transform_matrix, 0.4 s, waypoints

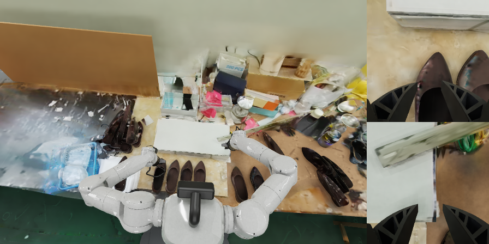R 493 -262 110, 23 -1 -97, 0 -100 1, 36. L 363 238 83, 23 -10 -97, -3 -100 9, 43. Camera -88 36 1347, 53 3 -84, 8 -100 1
right matrix: 0.974 0.002 0.228 0.493 0.003 -1.000 -0.006 -0.262 0.228 0.007 -0.974 0.110; gripper: 0.036
left matrix: 0.973 -0.026 0.228 0.363 -0.004 -0.995 -0.095 0.238 0.229 0.092 -0.969 0.083; gripper: 0.043

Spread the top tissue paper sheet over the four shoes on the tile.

right matrix: 0.974 0.001 0.228 0.493 0.002 -1.000 -0.006 -0.263 0.228 0.006 -0.974 0.110
left matrix: 0.976 -0.002 0.218 0.500 0.000 -1.000 -0.007 0.287 0.218 0.006 -0.976 0.166; gripper: 0.044
